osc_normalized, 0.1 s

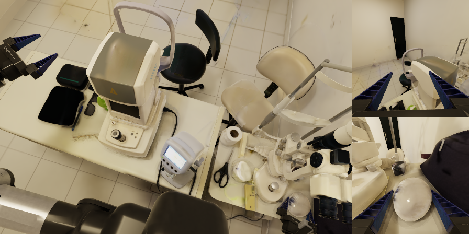R 270 -535 16, 95 -22 -21, -22 -98 0, 97. L 449 526 520, 86 -50 -5, -50 -87 1, 103. Camera 139 11 1028, 35 10 -93, 28 -96 0

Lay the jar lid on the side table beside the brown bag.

[0.000, 0.000, 0.004, 0.000, 0.000, 0.000, -1.00, 0.000, 0.000, 0.000, 0.000, 0.000, 0.000, -1.00]
